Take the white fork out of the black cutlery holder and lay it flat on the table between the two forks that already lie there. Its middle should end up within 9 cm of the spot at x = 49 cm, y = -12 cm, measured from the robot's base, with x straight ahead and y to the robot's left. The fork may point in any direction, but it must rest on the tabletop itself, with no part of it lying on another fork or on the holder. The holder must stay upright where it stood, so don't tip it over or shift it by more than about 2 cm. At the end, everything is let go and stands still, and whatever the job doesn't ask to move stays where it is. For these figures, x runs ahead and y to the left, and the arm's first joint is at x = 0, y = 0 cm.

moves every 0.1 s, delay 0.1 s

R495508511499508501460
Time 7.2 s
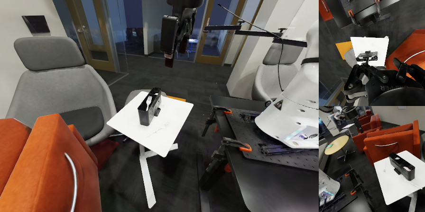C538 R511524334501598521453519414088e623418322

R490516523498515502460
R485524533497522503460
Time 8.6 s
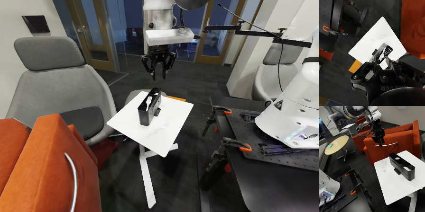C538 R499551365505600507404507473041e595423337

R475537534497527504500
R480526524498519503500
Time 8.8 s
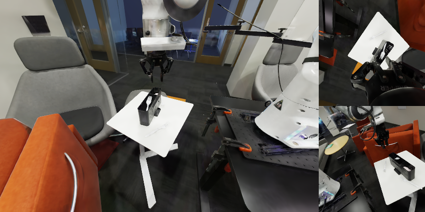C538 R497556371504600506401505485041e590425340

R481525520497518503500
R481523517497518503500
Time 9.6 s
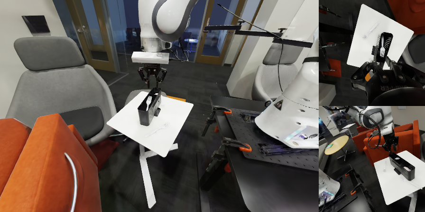C538 R492569379503600502401502513041e579432347

R489510508499509502500
R489509508499508502500
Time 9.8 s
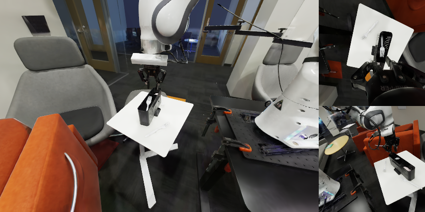C538 R492571380502600501401502516041e578433348

R489509508499508502500
R489509508499508502500
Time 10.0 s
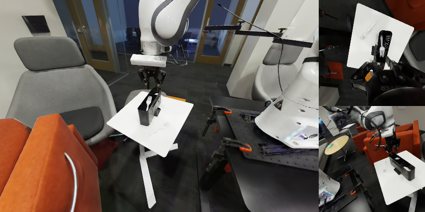C538 R491572381502600501402502519041e577434349

R490506507499506502500
R491504505499504502500
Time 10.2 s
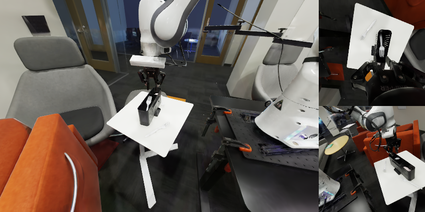C538 R491573381502600501402502522041e577434349

R491501504499503502500
R492500504499503502500
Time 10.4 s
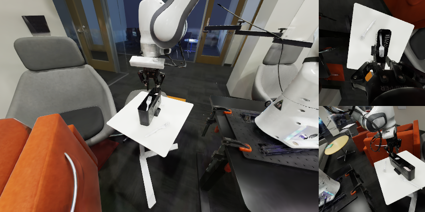C538 R491574382502600500403502523041e576435349

R492500504499503502500
R493500504499503502500
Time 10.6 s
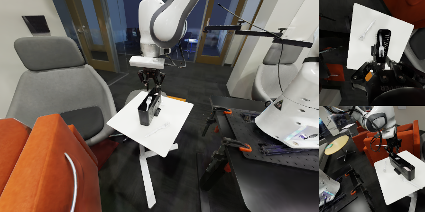C538 R490574382501600500403501523041e576435349

R494500503
R496501502
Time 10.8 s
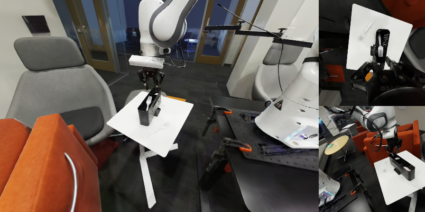C538 R490574382501600500403501525041e576435350

R498501500
R499500499
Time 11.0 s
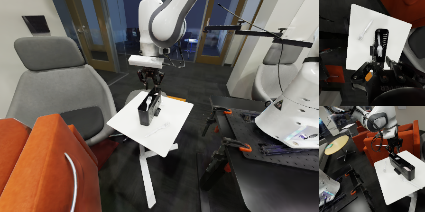C538 R489574383500600500403500525041e575435350

hold
hold
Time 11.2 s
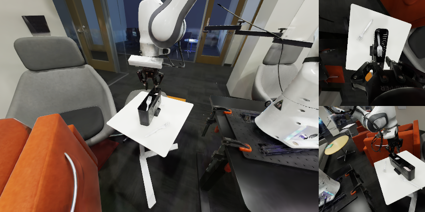C538 R489574383500600500403500526041e575436350

hold
R498511501
R496521502
R495528503
R496529504
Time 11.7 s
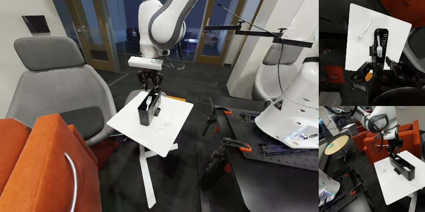C538 R488577383500600499403500526041e574437351

R496526504
R497521505
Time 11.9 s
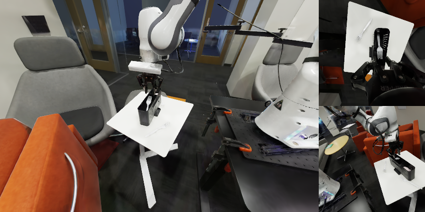C538 R488581383500600499403500526041e572439352

R498516505
R499512505
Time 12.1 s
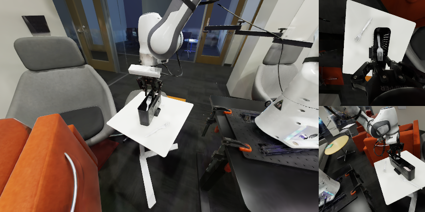C538 R488584383500600498403500526041e570441353

R499508505
R500507505
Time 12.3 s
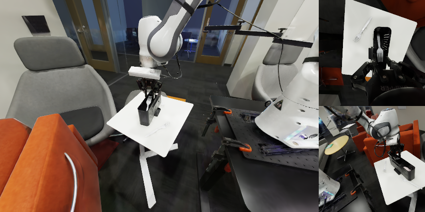C538 R487586383500600498403500526041e569442353

R500508505
R501509504
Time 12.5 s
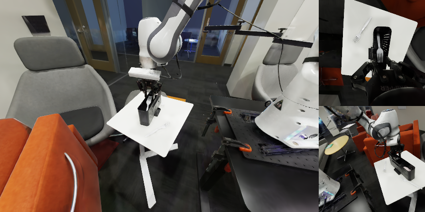C538 R487587383500600498403500526041e568443354

R501508504
R501506504
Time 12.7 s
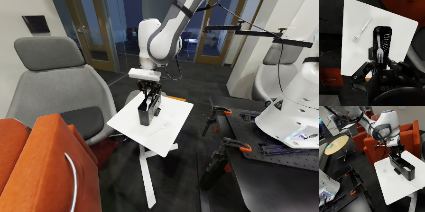C538 R487588383499600498403500526041e568443354

R501503505
R501501505
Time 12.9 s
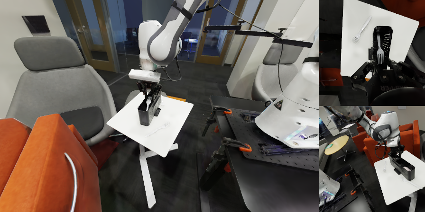C538 R487589383499600498403500526041e567444354

R501501505
R501501504
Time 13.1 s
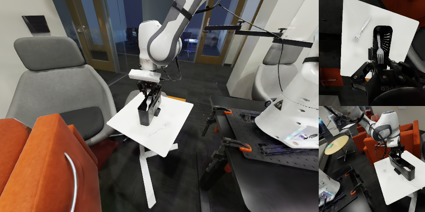C538 R487589383499600498404500526041e567444354

R501501502
hold
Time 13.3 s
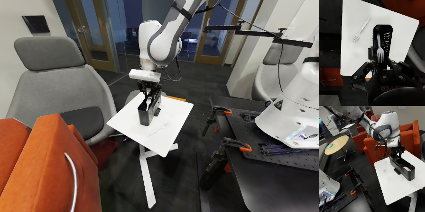C538 R487589384499600498404500526041e567444354

hold
hold
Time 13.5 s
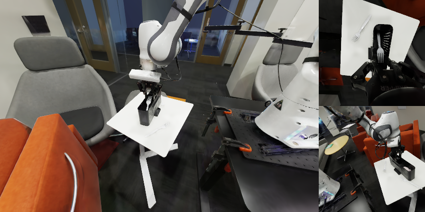C538 R487589384500600499403500526041e567444354

hold
hold
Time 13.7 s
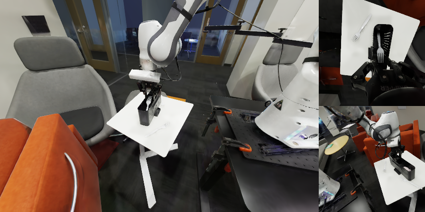C538 R487589384500600499403500526041e567444354

R500501500500500500460
R500501500500500500460
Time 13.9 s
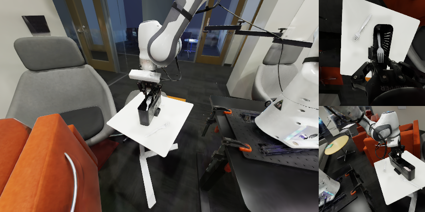C538 R487589384500600499403500525039e567444354

R500500500500500500463
R499499500500500500472
